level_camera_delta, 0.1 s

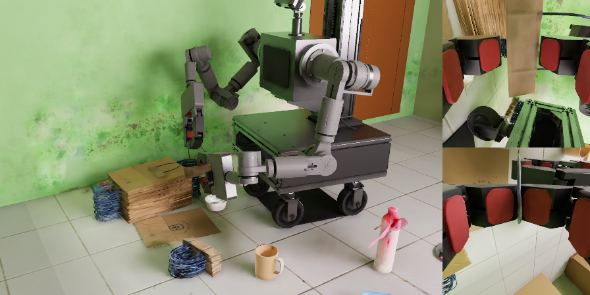R -113 670 1799, 7 81 -58, 38 -56 -73, 1. L -80 753 1761, -38 30 87, -9 -95 29, 28. Camera 994, 0 34 94, 100 0 0

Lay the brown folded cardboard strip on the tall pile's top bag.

R499497503500500500499 L502498494500500500541
